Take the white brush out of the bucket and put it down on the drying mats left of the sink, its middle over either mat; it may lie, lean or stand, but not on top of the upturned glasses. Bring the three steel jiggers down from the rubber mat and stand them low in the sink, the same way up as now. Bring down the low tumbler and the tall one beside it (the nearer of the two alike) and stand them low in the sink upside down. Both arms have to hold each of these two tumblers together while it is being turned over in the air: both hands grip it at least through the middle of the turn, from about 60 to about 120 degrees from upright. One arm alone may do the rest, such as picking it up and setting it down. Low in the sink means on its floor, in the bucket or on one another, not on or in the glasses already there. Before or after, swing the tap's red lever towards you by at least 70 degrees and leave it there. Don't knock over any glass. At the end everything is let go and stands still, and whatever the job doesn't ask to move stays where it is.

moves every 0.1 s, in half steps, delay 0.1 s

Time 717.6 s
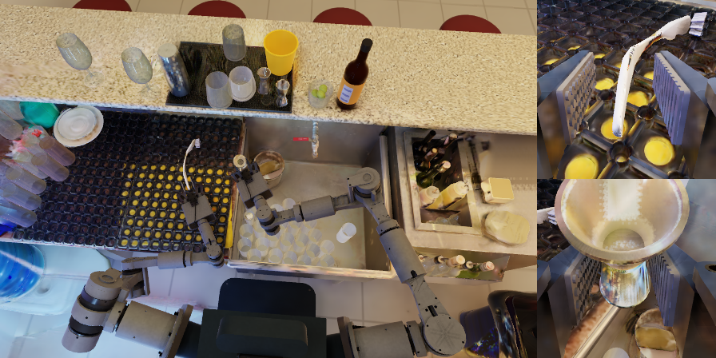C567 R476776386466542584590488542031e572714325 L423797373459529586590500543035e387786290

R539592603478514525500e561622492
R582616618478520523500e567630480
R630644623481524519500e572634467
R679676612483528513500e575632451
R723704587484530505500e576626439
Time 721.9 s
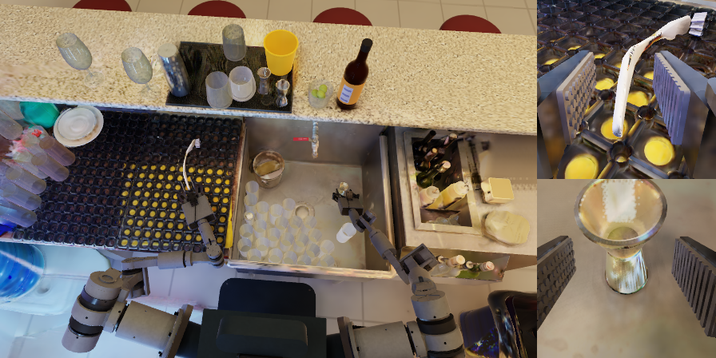C567 R597884396502567574600503495060e618781284 L423797373459529586590500543035e387786290

hold
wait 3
R502498500e502498502
R502492500496502496500e506496504
R500486496491502491500e507492509
R495482492487502489500e511490511
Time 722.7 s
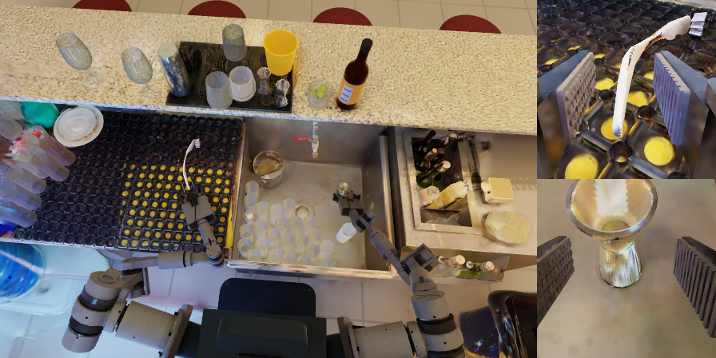C567 R598884395505570571600499493060e620780284 L423797373459529586590500543035e387786290

R489480483483500489500e511488515
R478482466477496488500e515486515
R471484452473492488500e515486515
R464484439471488490500e515486515
R462486433470486492500e515486513
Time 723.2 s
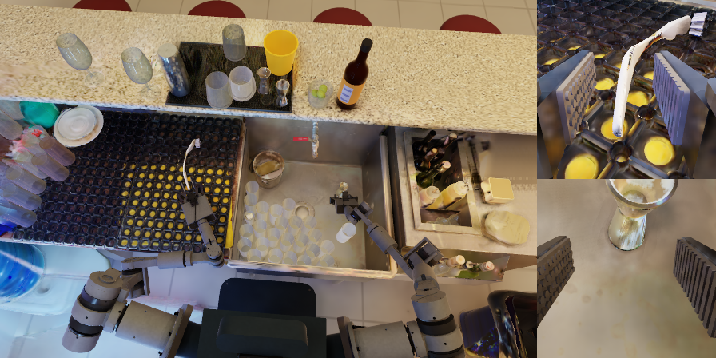C567 R592880384511584553599487500060e623777288 L423797373459529586590500543035e387786290

R466486436472486494500e511488511
R474488446478488497500e509490509
R484492467488492497500e508494507
R495498488e502496502
hold
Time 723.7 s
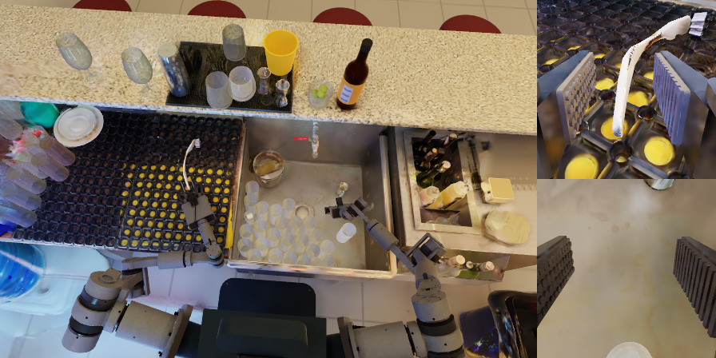C567 R587878372510591540598485511060e625774290 L423797373459529586590500543035e387786290

hold
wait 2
R493484510e501492510
R473442538502498504500e502474534
R447386575503494508500e504446564
R425332595505490510500e502418588
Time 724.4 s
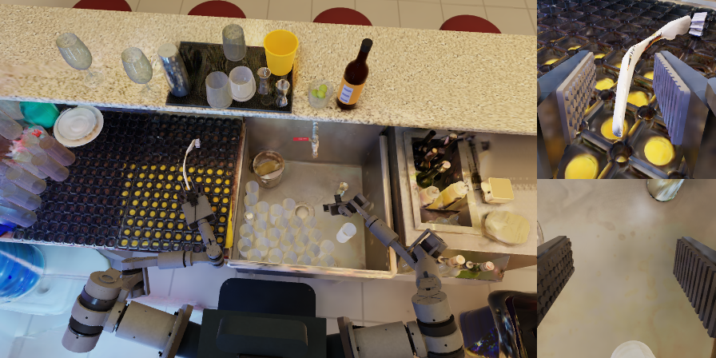C567 R581867379507591540598487513060e625767297 L423797373459529586590500543035e387786290

R411290596505484510500e499392600
R405260578505480508500e497370602
R406242550504476504500e496352594
R415242516502472500500e493344580
R433256487502470498500e496344560
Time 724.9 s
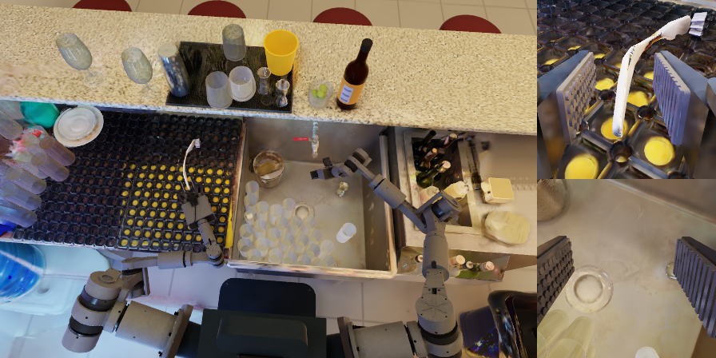C567 R557805393493591541595494531060e625737319 L423797373459529586590500543035e387786290

R452286465502472494500e499354538
R473324456503476492500e500374524
R485370459503482492500e501404510
R496424474502490496500e502442504
R499472490e502478500
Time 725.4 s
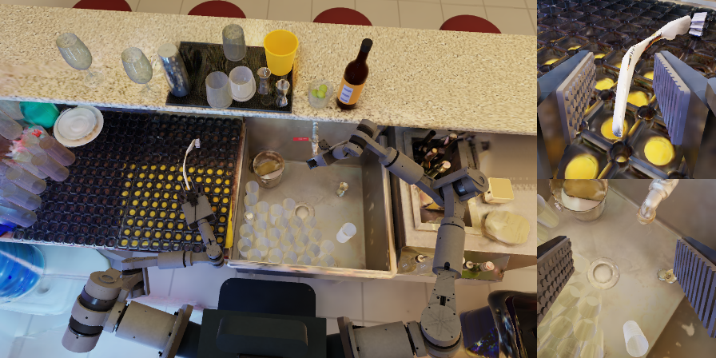C567 R549765383489591540586489549060e624709327 L423797373459529586590500543035e387786290

R500496500
hold
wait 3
R485480521504502502500e484494505
R443424572517510511500e449482515
R398360619530518524500e408466522
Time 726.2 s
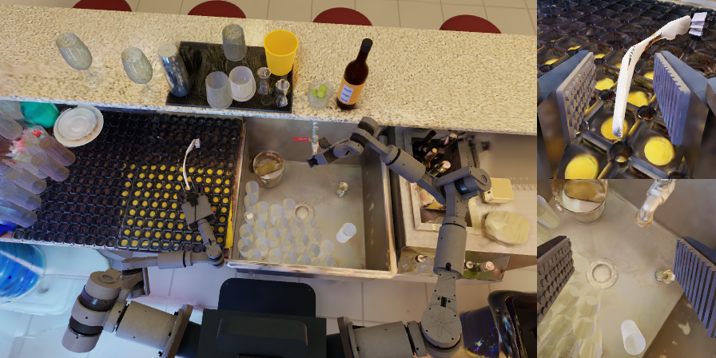C567 R546759390489589545588488545060e618704328 L423797373459529586590500543035e387786290

R373320630534522530500e382454520
R376318610532520528500e375448514
R395348575524516524500e390452503
R433406538513510515500e428466497
R471464510504504504500e468486498
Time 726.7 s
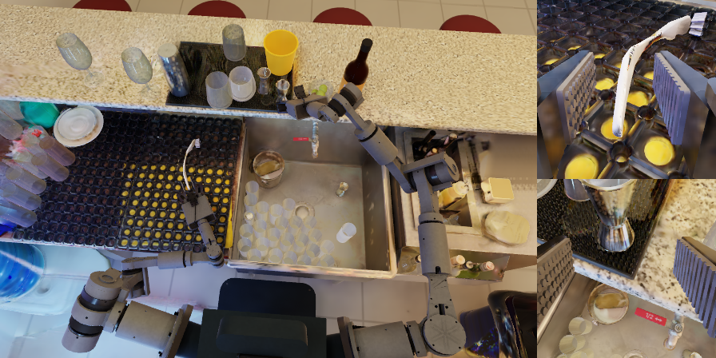C567 R519719415480571568596500528060e596695331 L423797373459529586590500543035e387786290

R494492502
hold
hold
hold
R493512518500498502500e492510501
R482540557e470526500
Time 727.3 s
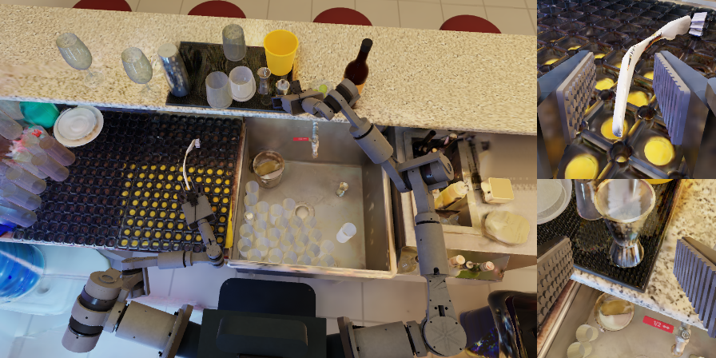C567 R518719416480571568596500528060e592694331 L423797373459529586590500543035e387786290

R479572577e450536499
R484572557e456532497
R493538522e480516499
R498510502
hold
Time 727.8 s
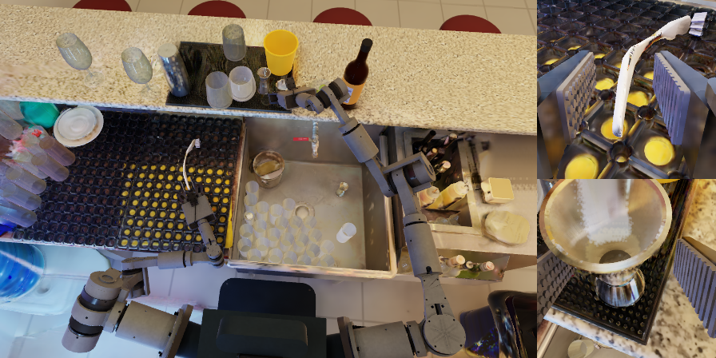C567 R515731428481571568596500528060e585700330 L423797373459529586590500543035e387786290

hold
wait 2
R500500500500500498495
R500500500500500498495
R498498500500500500495
R500500502500502500490
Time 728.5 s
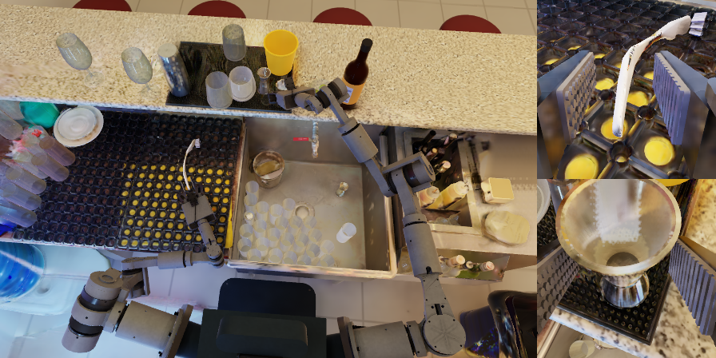C567 R515731428480571568596500528055e584700330 L423797373459529586590500543035e387786290

R500502500500500500490
R500500500500500500490
R502500500500500500490
R500500500500500500490
R500500500500500500490
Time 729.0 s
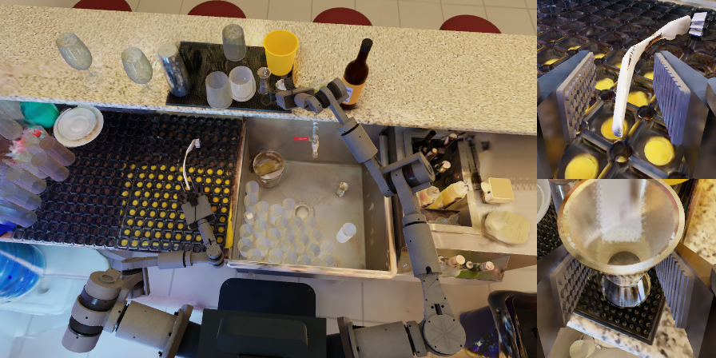C567 R514731428480571568596500528037e584700330 L423797373459529586590500543035e387786290

R500500500500500500490
R500500500500500500495
R500500500500500500495
R500492498500500500495
R500484496500500500505
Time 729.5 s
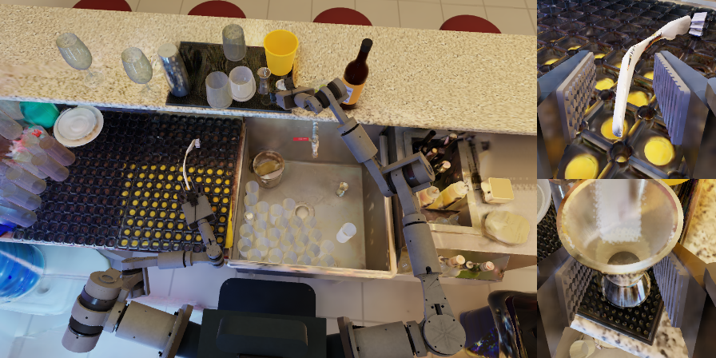C567 R514731428480571567596500528037e584699330 L423797373459529586590500543035e387786290

R503480492
R505480486
R505480484
R505480484
R503488490
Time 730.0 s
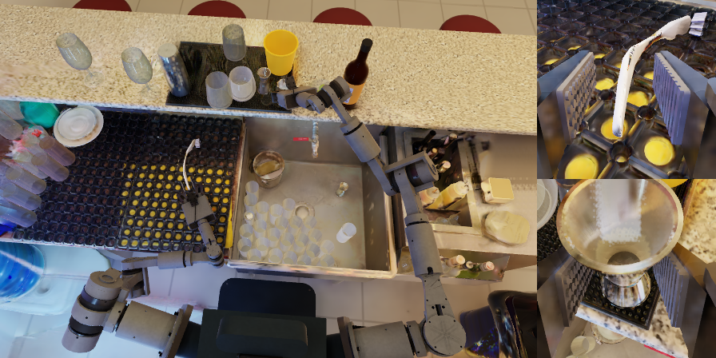C567 R515726425480571567596500528037e585698331 L423797373459529586590500543035e387786290

R502494498
hold
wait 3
R502500496500500502500e506502500
R511500481495502508500e520510503
R528500464489506513500e538518505
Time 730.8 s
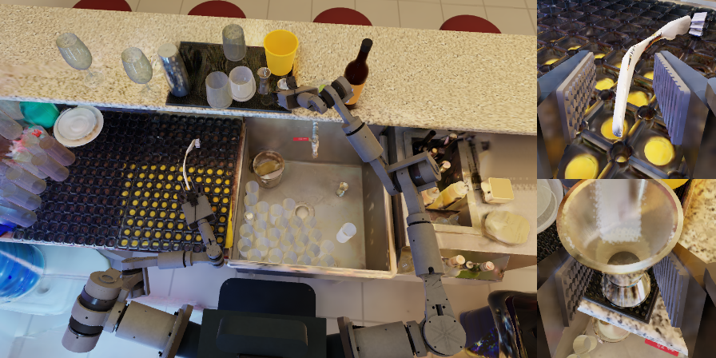C567 R516725422479572567596502528037e590699331 L423797373459529586590500543035e387786290

R543498451485508517500e556524504
R556498438485508517500e570528503
R569498426485508517500e580532499
R582502419485510513500e584532496
R588504420487510509500e581530491
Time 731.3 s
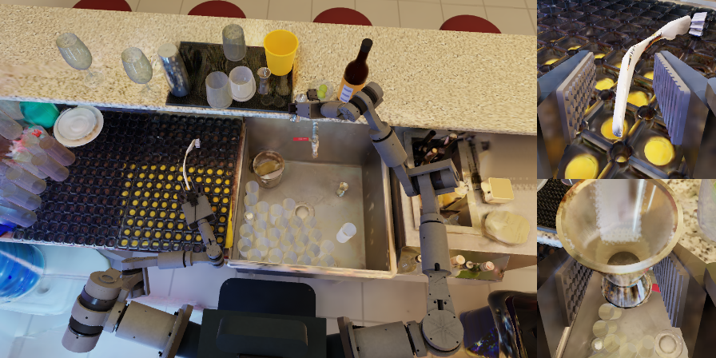C567 R531725404473577557596521518037e605705331 L423797373459529586590500543035e387786290

R585508424490508505500e575526489
R579512433492508501500e565522486
R562512448496508500500e549516489
R538508468e531508492
R515504489e512502497
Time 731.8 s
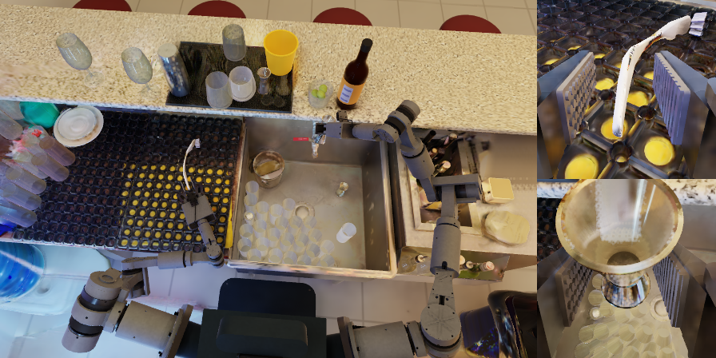C567 R548727388474580554597524511037e619710329 L423797373459529586590500543035e387786290

R504500498
hold
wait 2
R503520508496504500500e500508500
R516574527490514499500e502536496
R537644547484526499500e507574486
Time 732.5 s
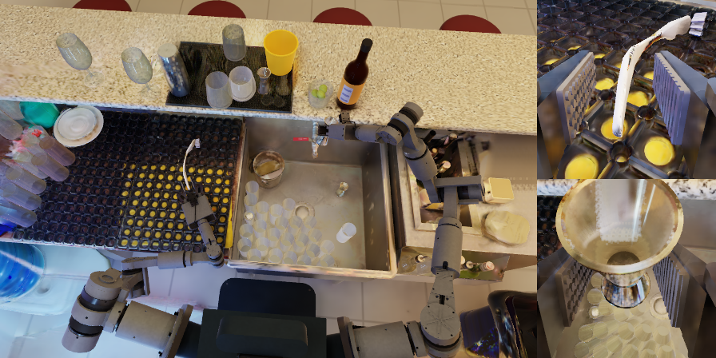C567 R549730389475581554597524508037e621713327 L423797373459529586590500543035e387786290

R559718548478534497500e514610475
R584776534474540492500e517630459
R608814503475542486500e520640443
R569692487485524491500e513584461
R575696463483520487500e511582453
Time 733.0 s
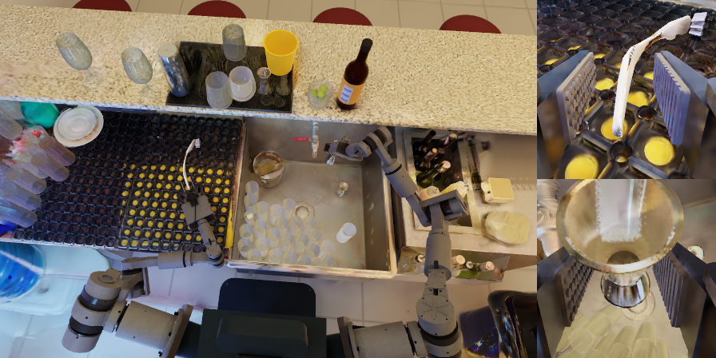C567 R571795396499591541594514470036e625742318 L423797373459529586590500543035e387786290

R608758441483526481500e513606431
R578688437485516485500e512574447
R569660428487512487500e509562449
R584684411489514483500e510572435
R586682388485512483500e511568431
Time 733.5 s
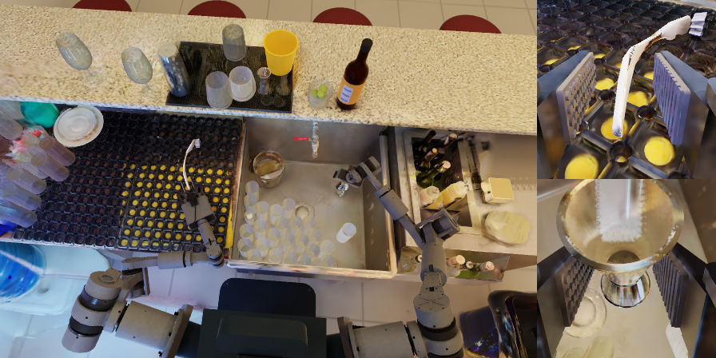C567 R594846380520593530589496454036e628759305 L423797373459529586590500543035e387786290

R549608425491504489500e505540456
R518540471e501514484
R502506494
hold
hold
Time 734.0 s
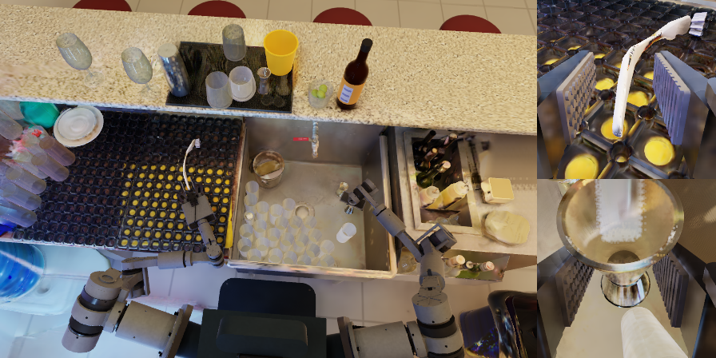C567 R600859371524594526588491453036e628767297 L423797373459529586590500543035e387786290

hold
R503506508502502498500e496502500
R516518527510508497500e488508499
R533534548520514493500e478514497
R546546561527514490500e468518494
R548554559531512488500e460522493
R545558553531506486500e457524491
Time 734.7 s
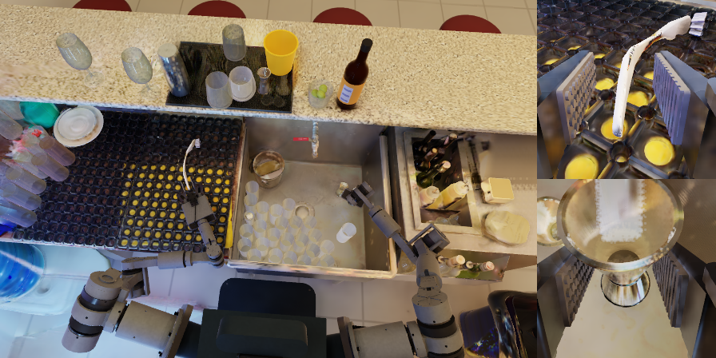C567 R609867386533584542582497442036e622770296 L423797373459529586590500543035e387786290

R533560544529498488500e453522491
R516560531523492491500e453522491
R503558514517488493500e455518491
R490552501512486495500e460516491
R484544493506486496500e470512492
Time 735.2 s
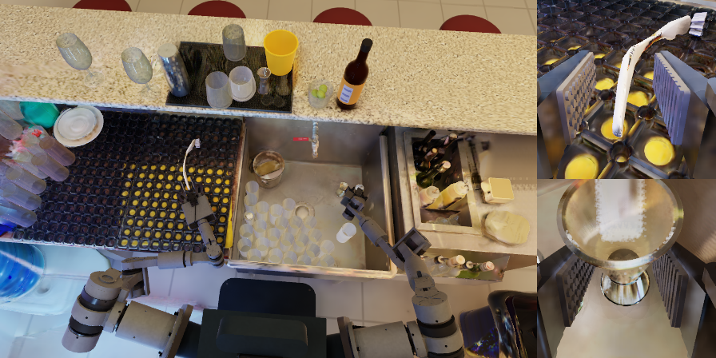C567 R613881394536570561586502448036e612775294 L423797373459529586590500543035e387786290

R486528493502492500500e482506495
R496512496e494502498
hold
hold
hold
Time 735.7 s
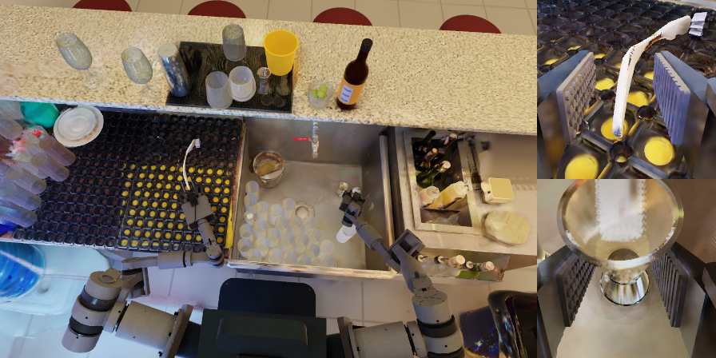C567 R612885392533570563587502452036e608776294 L423797373459529586590500543035e387786290

hold
R498508500
R498514500
R498512498
R498508500
R500508500
R500506500
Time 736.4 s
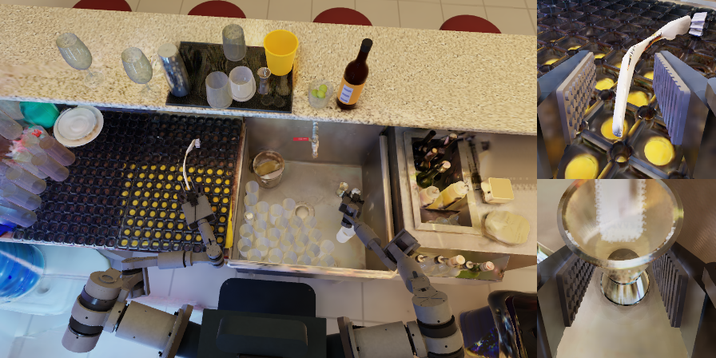C567 R612888392533570563588502452036e605776295 L423797373459529586590500543035e387786290

R498504500
R500502502500498498515
R500500500500498498515
R500500500500500500513
hold
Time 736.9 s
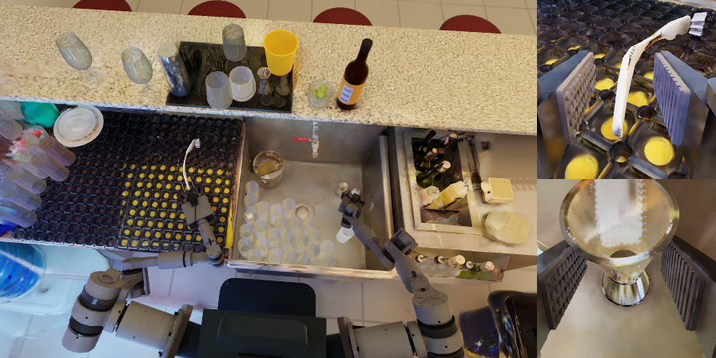C567 R611888393533569564588501453049e603776295 L423797373459529586590500543035e387786290

hold
hold
hold
R496494494
R495486488
R495486488
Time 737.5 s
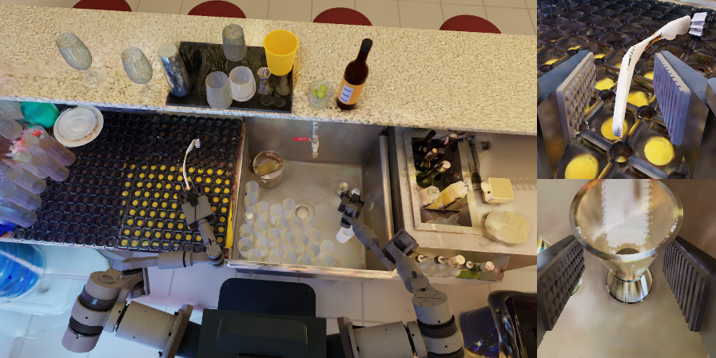C567 R610887391533570564588502452049e606777294 L423797373459529586590500543035e387786290

R497488486
R493486485
R493486485
R497492492
hold
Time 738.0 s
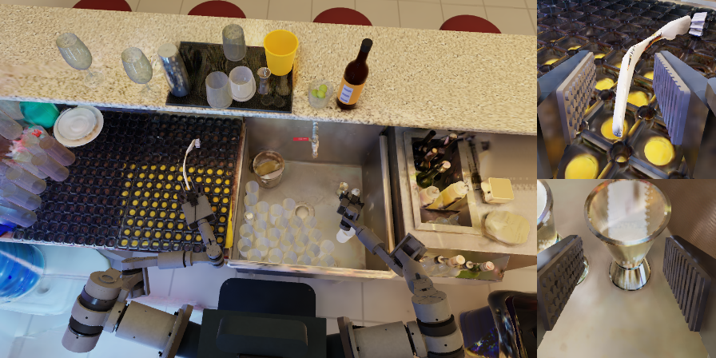C567 R608884388533570564588502452049e612778290 L423797373459529586590500543035e387786290

hold
hold
hold
R498498500e500500500
R490496497498504504500e498500500
R476492494493510510500e492502501
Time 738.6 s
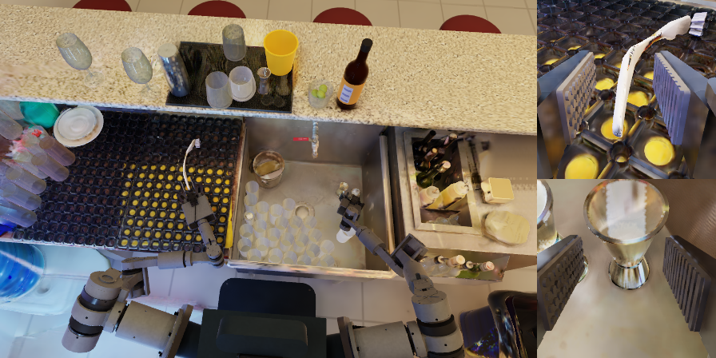C567 R608884388533570563587502452049e612778290 L423797373459529586590500543035e387786290

R462488493491516515500e488502501
R446482492489518519500e484504501
R429478487486516525500e482504501
R411470484482516531500e482504499
R395458481478512535500e478504501
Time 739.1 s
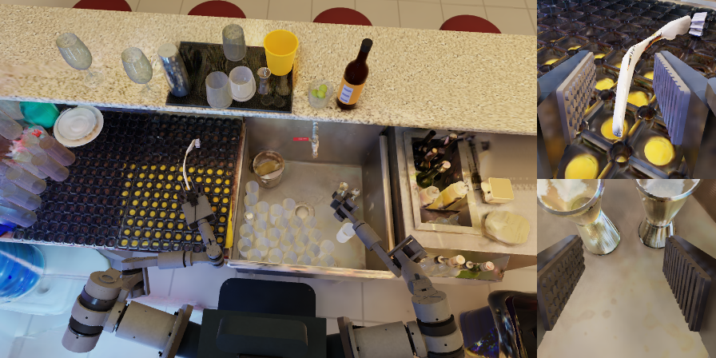C567 R593879384527584547578510438049e609779290 L423797373459529586590500543035e387786290

R375442482477506541500e478504501
R365422483479500547500e478504501
R355400484480492553500e478504499
R353374486486484555500e476504500
R359350486492478556500e476504500
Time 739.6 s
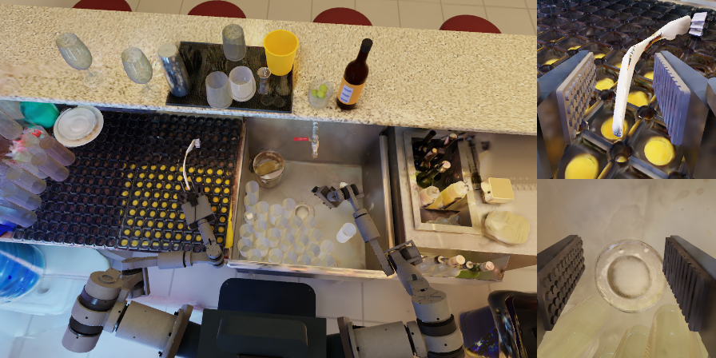C567 R556856378485595529572531438049e603780290 L423797373459529586590500543035e387786290

R371328483500470556500e476502502
R389312479508464555500e476502500
R414304472517462551500e478502503
R436304464525460548500e478502501
R459316455531460540500e480502501
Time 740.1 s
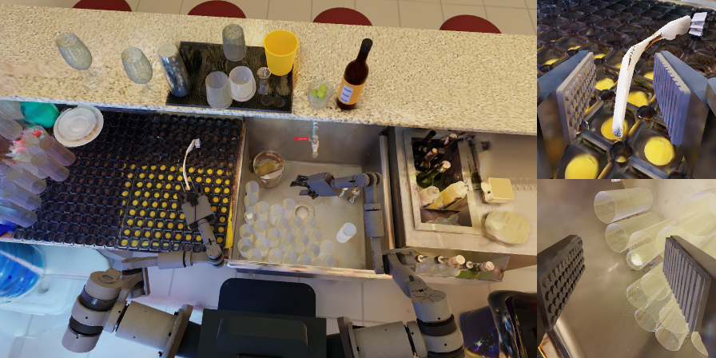C567 R529806371434572521565569468049e597781290 L423797373459529586590500543035e387786290

R477332448534464534500e482500501
R492352445536466530500e486500501
R502378446536470525500e488500501
R507402448533476518500e488500501
R509426455527482512500e490500501
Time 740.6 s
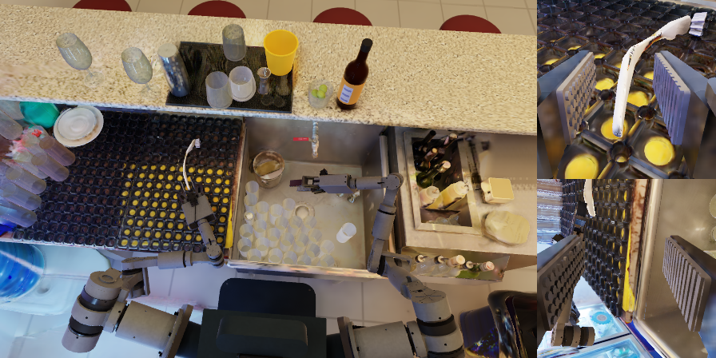C567 R526772357413547516549587508049e594781290 L423797373459529586590500543035e387786290

R508450466520486507500e494500502
R505472482512492505500e498500502
R502490494e498500500
hold
hold
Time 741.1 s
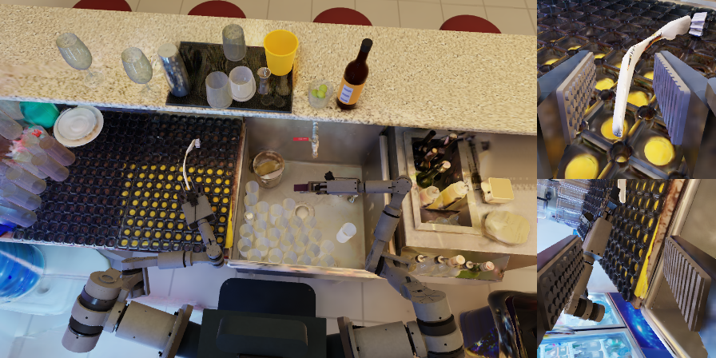C567 R527763351410541514543587523049e593780292 L423797373459529586590500543035e387786290

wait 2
R493496508502498500500e501494508
R474480528508496499500e502480528
R450462553514492495500e502460554
R427448573523486491500e503436578
R412440590529486486500e502414592
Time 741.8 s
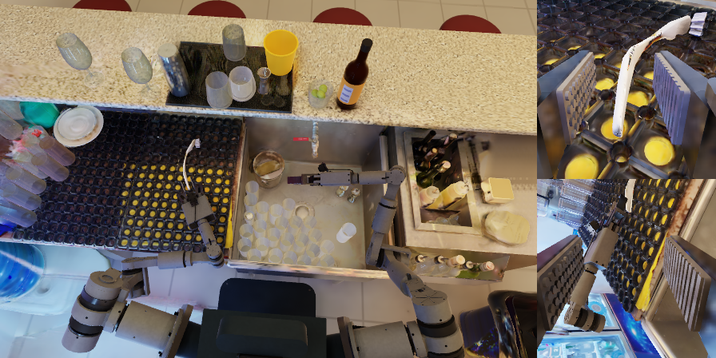C567 R518756362410541513543583535049e593771301 L423797373459529586590500543035e387786290

R405440602534488478500e501392600
R410442614540492473500e503374598
R427444627544498467500e504358590
R455444639549502461500e503346578
R484436649551506459500e504342564
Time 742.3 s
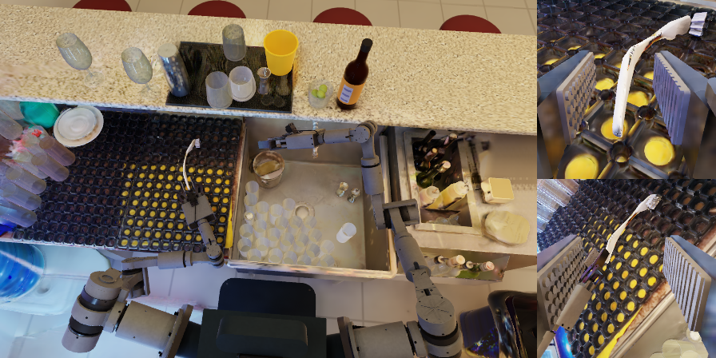C567 R497742394422557528559550563049e594741322 L423797373459529586590500543035e387786290

R516426651549512461500e507348547
R543418641546516465500e508364529
R554416622542514471500e509386517
R552426592532512478500e508414507
R536450555519508487500e504448502
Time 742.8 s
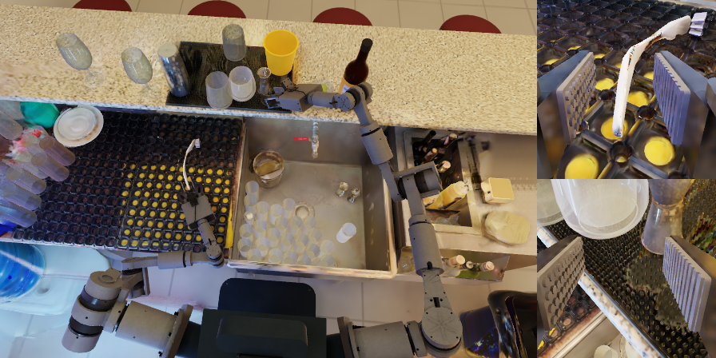C567 R506723428445559559576505565049e595711331 L423797373459529586590500543035e387786290

R513480519508502495500e502478500
R502498504
hold
hold
hold
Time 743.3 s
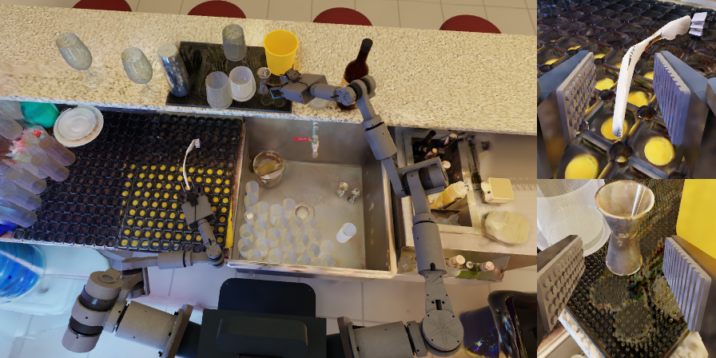C567 R508721431448559562576500565049e595705331 L423797373459529586590500543035e387786290

hold
R495506508
R487512515
R483514517
R483514515
R489508509
R491508509
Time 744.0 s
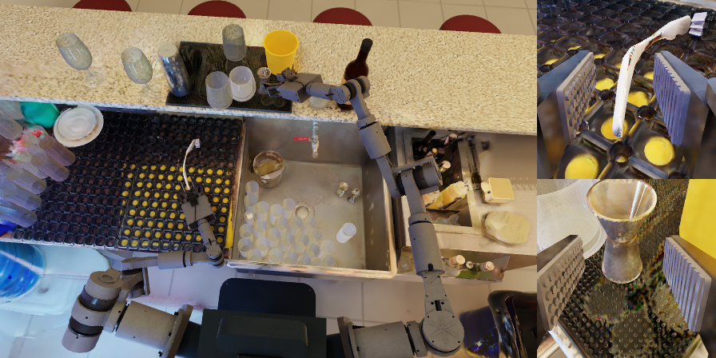C567 R505724434448559562576500565049e591705331 L423797373459529586590500543035e387786290

R489508511
R487512511
R487508511
R489508509
R491506507
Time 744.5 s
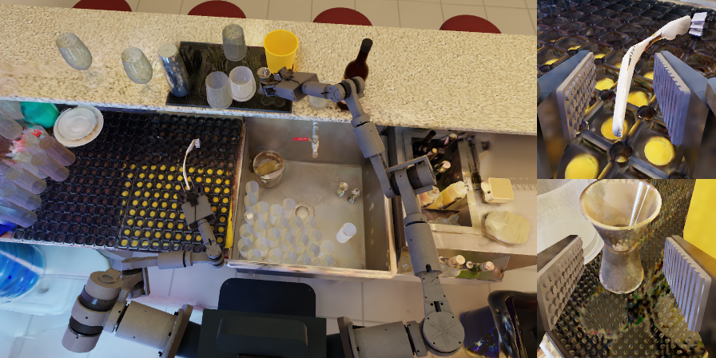C567 R503727437448559562576500565049e586704331 L423797373459529586590500543035e387786290

R494506506
R494506506
R493504508
R494504506
R494504504
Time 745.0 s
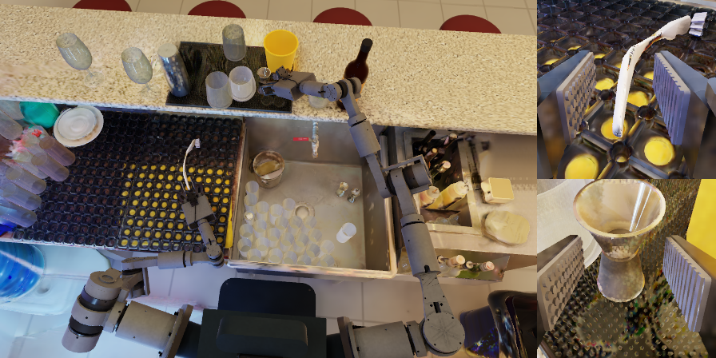C567 R501728439448559562576500565049e583703331 L423797373459529586590500543035e387786290

R494504506
R496504506
R496502504
R496502504
R496502502
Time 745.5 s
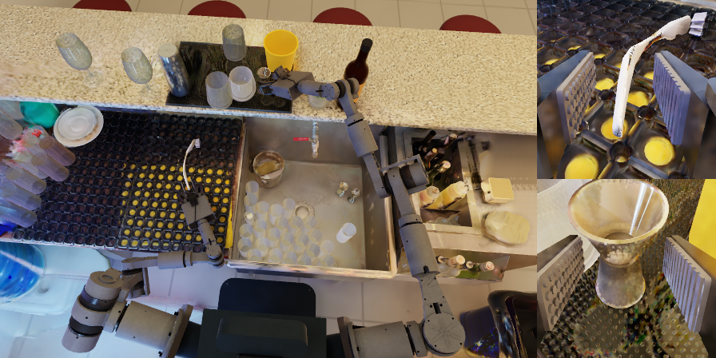C567 R500729440448559562576500565049e581702330 L423797373459529586590500543035e387786290

R496502502
R498502504
R498502504
R496502502
R496502502
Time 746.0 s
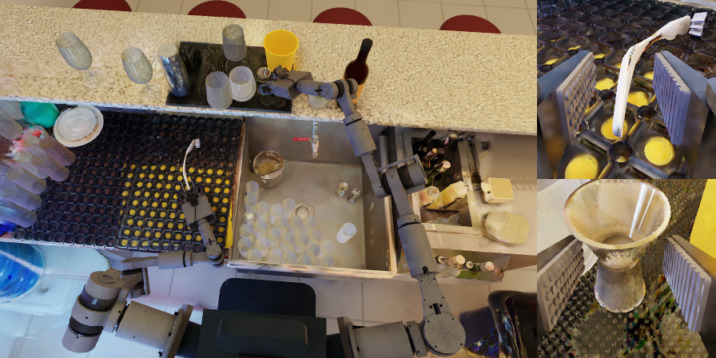C567 R500730441448559562576500565049e579701330 L423797373459529586590500543035e387786290

R496502504
R498502504
R496502502
R496502502
R498502502
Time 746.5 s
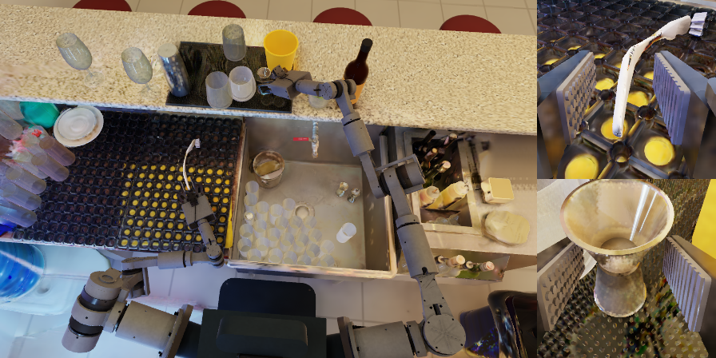C567 R499731442448559562576500565049e578700330 L423797373459529586590500543035e387786290

hold
hold
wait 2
R498500500498500500495
R498500500498500500495
R500498500500500500495
